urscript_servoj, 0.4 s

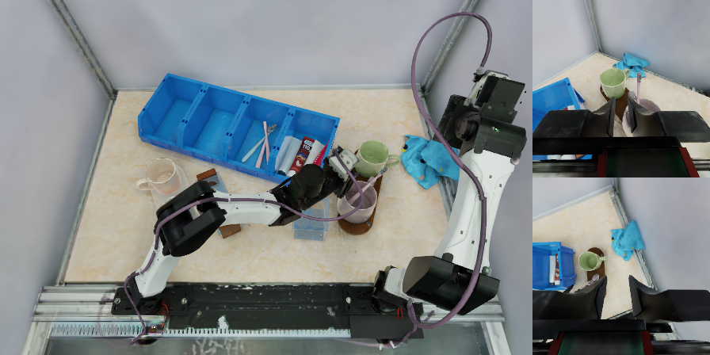R joints -23 76 93 -59 0 0, 309 -433 316, 68 -27 -68, -38 -93 -1, 45. L joints -63 123 80 40 -9 0, 308 -240 166, 58 -81 -6, -82 -58 -1, 24. Camera -159 -26 964, 49 2 -87, 0 -100 -3
servoj([-0.3930, 1.3224, 1.6195, -1.0252, -0.0067, 0.0006]) # right
rq_move(120) # right
servoj([-1.0910, 2.1495, 1.3904, 0.7010, -0.1490, 0.0077]) # left
rq_move(182) # left

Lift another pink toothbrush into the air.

servoj([-0.9930, 1.9958, 1.4132, 0.3201, -0.1821, -0.0679]) # left
rq_move(159) # left
